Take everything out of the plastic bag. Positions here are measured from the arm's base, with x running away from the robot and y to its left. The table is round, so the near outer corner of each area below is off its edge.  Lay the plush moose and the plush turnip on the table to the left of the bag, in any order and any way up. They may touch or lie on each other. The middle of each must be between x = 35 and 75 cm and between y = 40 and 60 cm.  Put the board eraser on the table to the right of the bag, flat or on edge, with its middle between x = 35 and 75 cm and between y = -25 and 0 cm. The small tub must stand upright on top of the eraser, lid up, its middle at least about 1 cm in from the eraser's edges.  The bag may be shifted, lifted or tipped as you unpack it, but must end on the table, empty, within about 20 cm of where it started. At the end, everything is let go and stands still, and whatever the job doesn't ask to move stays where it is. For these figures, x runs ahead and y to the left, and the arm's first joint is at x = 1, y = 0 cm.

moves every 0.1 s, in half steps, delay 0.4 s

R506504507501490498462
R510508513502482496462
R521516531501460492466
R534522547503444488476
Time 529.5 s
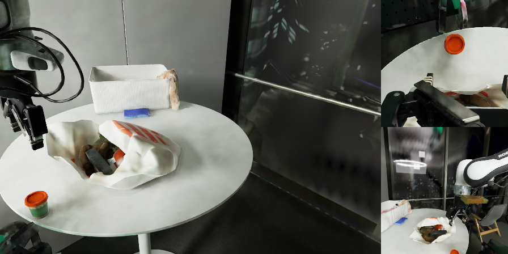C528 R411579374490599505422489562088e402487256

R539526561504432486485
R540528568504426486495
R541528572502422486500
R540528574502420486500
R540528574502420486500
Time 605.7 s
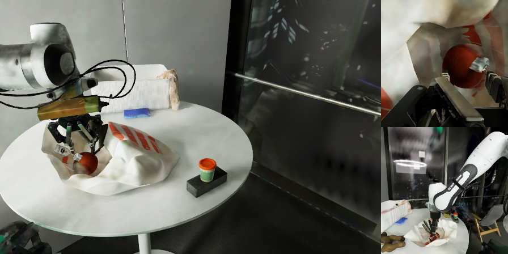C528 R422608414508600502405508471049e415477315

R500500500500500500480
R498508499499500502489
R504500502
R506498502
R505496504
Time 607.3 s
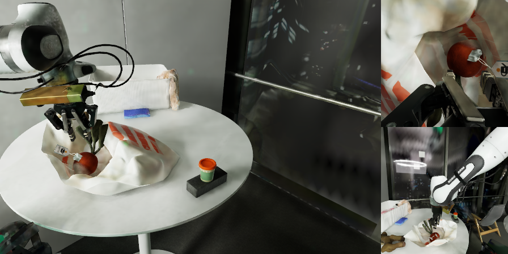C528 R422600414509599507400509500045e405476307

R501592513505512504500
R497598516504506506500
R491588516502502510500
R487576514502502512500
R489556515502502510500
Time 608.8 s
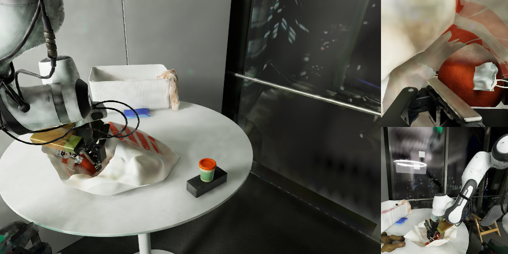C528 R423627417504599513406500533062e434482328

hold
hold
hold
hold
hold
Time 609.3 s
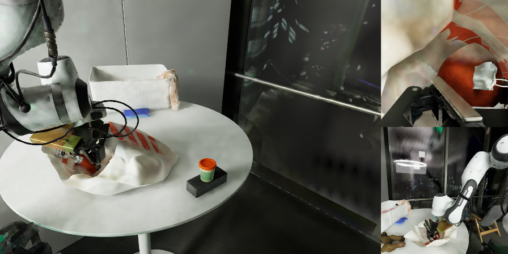C528 R423627418505599514406500533062e433482327

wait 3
R497488497
R497476492
R493446486
R496416479
R499388471491498496490
R501370463482496492490
R481366479476490490490
R455362504477484492490
R416384538485474495490
R386408562490466498490
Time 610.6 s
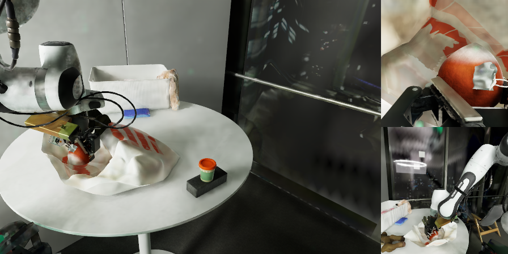C528 R418617419497599512406493535062e426479322

R371430575493462501490
R365444585495462502490
R359456594493462506490
R356466601492462508490
R359502602492462509490
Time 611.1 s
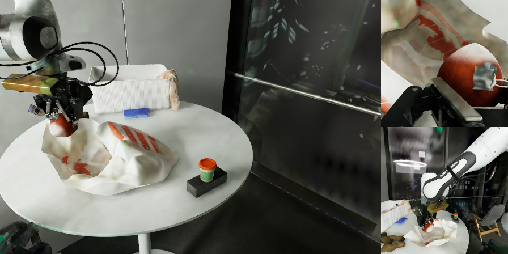C528 R403594425503600503402502519062e413478317

R367536601490462509490
R391592586491462507490
R415634570490462502490
R442656553493464501490
R459660543495466502490
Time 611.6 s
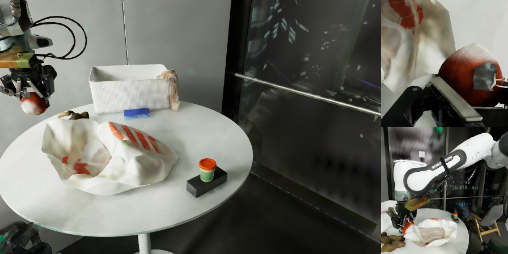C528 R376588441502600504400502492062e426486336

R475634537497476503490
R486608531501486503490
R493576527501492503490
R497554523504494502490
R498532519504494500490
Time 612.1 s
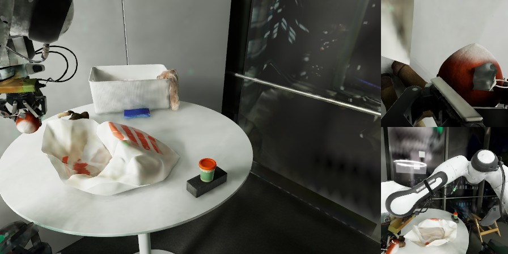C528 R364612449501600500404501474062e427502356

R499518517504496500490
R500506515504496500520
R501502513504496500520
R502502512504496500520
R502500512504496500512
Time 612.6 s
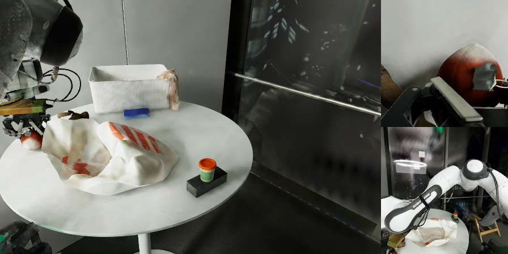C528 R363628450500600498405500470061e427511364

R502498512
R503498512
R502498510
R502498505
hold
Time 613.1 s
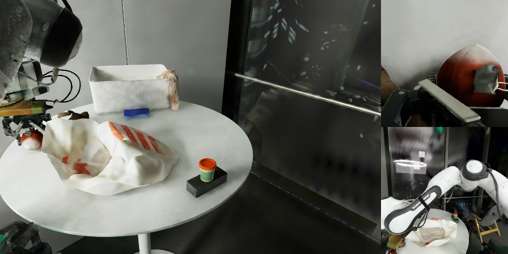C528 R362628451501600499405500470081e426512364

hold
hold
hold
hold
hold
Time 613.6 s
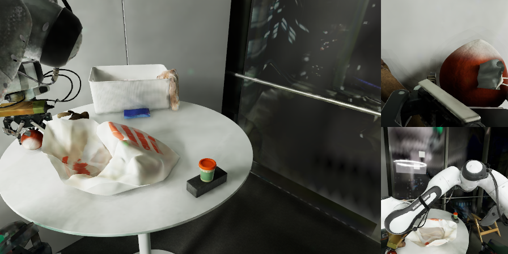C528 R363628452500600500405500469081e426512364

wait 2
R503486499
R503474499
R501446498
R500420496
R500398489
R504388482494502499500
R508386477493502501500
R509388475491502500500
R509400475491502500500
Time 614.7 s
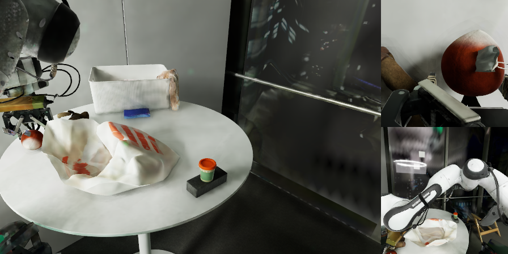C528 R362623455500600503405501468081e426509363

R509412475491500500500
R506434476491500500500
R506452476491500500500
R506474476491502500500
R506486476490502502500
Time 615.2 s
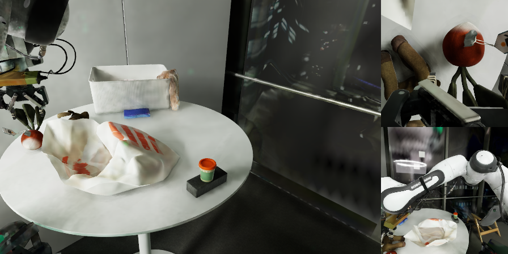C528 R362603455500600504405502469081e425502357

R504492476490502502500
R503494477490502502500
R503494477490500502500
R503494477490500502500
R504492482493500501500
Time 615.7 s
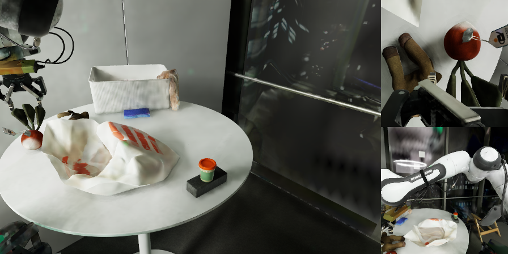C528 R362596455501600504405502468081e424499354

R503494488
R502496494
hold
hold
hold
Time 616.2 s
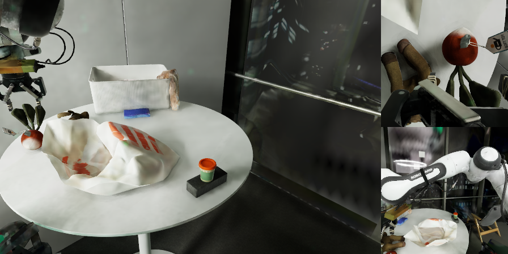C528 R362596452500600500405500469081e424499354

hold
hold
hold
hold
hold
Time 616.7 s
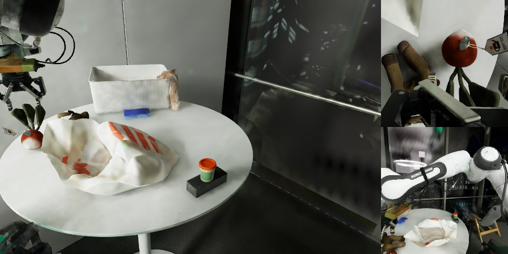C528 R363596452500600500405500469081e425499354

hold
hold
hold
hold
hold
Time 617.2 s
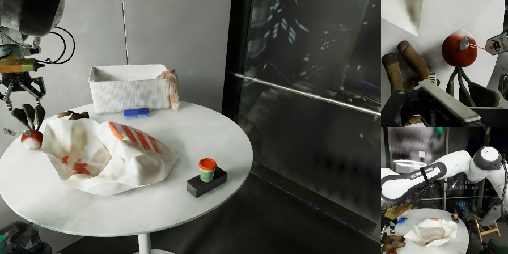C528 R363596452500600500405500469081e425499354

hold
hold
hold
hold
hold
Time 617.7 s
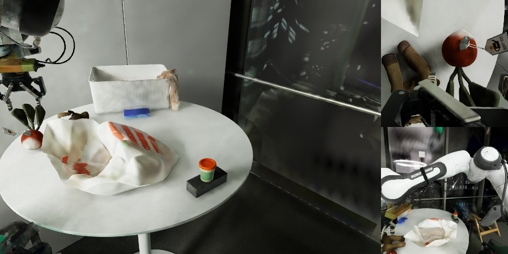C528 R363596452500600500405500469081e425499354

done
